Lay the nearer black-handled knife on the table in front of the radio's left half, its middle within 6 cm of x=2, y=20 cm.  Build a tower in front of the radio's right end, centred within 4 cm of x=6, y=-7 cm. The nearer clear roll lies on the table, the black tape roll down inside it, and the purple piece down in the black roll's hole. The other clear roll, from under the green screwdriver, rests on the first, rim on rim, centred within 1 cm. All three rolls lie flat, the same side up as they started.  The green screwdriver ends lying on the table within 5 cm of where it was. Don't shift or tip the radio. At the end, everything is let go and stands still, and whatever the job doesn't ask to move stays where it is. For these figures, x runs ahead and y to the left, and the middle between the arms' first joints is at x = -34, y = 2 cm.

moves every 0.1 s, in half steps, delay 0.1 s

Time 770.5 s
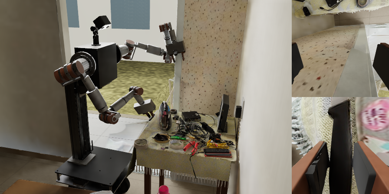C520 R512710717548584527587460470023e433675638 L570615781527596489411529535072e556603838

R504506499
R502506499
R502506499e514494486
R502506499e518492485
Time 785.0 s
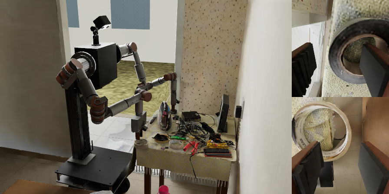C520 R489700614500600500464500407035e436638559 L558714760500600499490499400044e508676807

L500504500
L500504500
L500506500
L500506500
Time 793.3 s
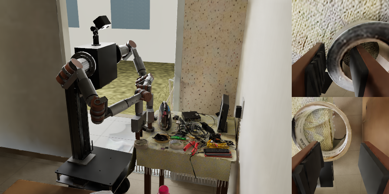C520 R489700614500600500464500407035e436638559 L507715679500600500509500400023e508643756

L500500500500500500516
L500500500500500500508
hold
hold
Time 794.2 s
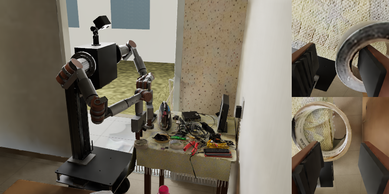C520 R489700614500600500464500407035e436638559 L506706680500600499507499400040e510642757

L510434573494504500500e528544558
L505436575494504500500
L507434576495504498500
L509434576493504498500
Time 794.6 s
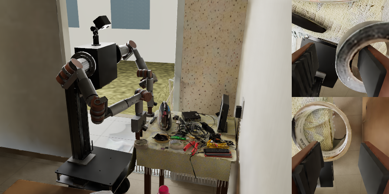C520 R489700614500600500464500407035e436638559 L508691696501600496503496400039e518649769

L507434576494504500500
L507434576494504500500
L507434574493504498500
L507432574495504498500
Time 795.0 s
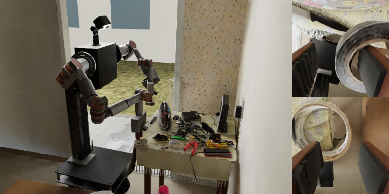C520 R489700614500600500464500407035e436638559 L509676713501600491500491400039e524650777

L505462541e530482523
L502492506e522484513
L503500503
hold
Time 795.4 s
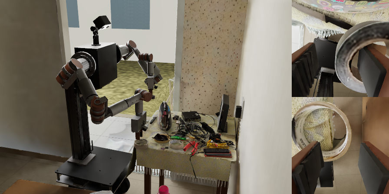C520 R489700614500600500464500407035e436638559 L510669721501599490498490401039e528649781

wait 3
R498510494
R498516490
R496516491
R498510494
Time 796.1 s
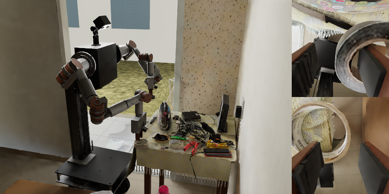C520 R489701613500600500464500407035e436639559 L510669721502599490498490401039e528649781

R499510496
R499512496
R498514494
R498512494
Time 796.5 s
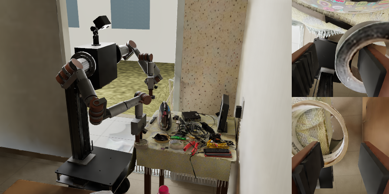C520 R488704612500600500464500407035e434639558 L510669721502599490498490401039e528649781

R499508496
R499508498
R499510498
R499510498
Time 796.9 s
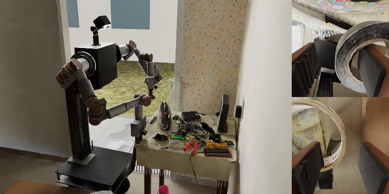C520 R488706612500600500464500407035e433640558 L510669721502599490498490401039e528649781

R499508498
R500506500
R500506500
R500506500
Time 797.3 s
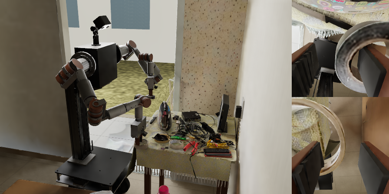C520 R488708611500600500464500407035e433640558 L510669721502599490498490401039e528649781

R497506499
R498504501
R500504500
hold
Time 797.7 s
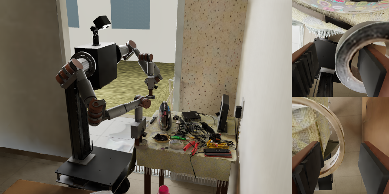C520 R488709611500600500464500407035e433641558 L510669721502599490498490401039e528649781

R500504500
R500506500
R500506500
R500504500
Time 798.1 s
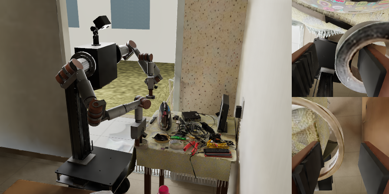C520 R488710611500600500464500407035e432641558 L510669721502599490498490401039e528649781

R498504501
R500504500
R500506500
hold
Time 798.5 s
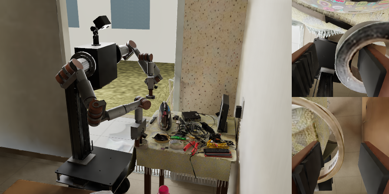C520 R488710611500600500464500407035e432641558 L510669721502599490498490401039e528649781

hold
hold
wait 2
R500500500500500500465
R500500500500500500465
